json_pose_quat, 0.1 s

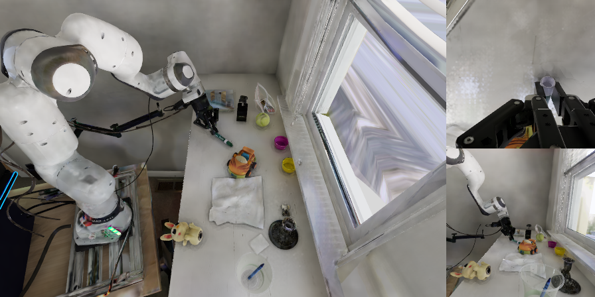R 479 183 19, 27 -52 -81, 89 46 0, 16. Camera 311 -471 720, 19 60 -77, 95 -31 0
{"arm": {"position": [0.479, 0.183, 0.019], "rotation": [0.262, 0.493, 0.814, -0.161], "gripper": 0.016}}

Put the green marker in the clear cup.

{"arm": {"position": [0.476, 0.165, 0.089], "rotation": [0.246, 0.496, 0.819, -0.152], "gripper": 0.000}}
